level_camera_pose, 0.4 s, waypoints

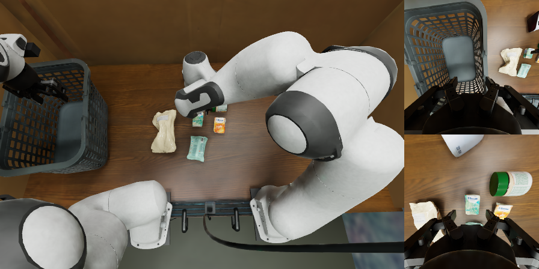R -25 824 400, -1 99 -11, 100 0 -5, 78. L -480 550 313, 0 100 -2, 100 0 4, 72. Camera 907, 0 94 33, 100 0 0
R494706350499599489600500495078 L380637328500600498600500504072

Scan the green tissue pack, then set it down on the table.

R494723348499599489600500496078 L381638328500600499600500504072
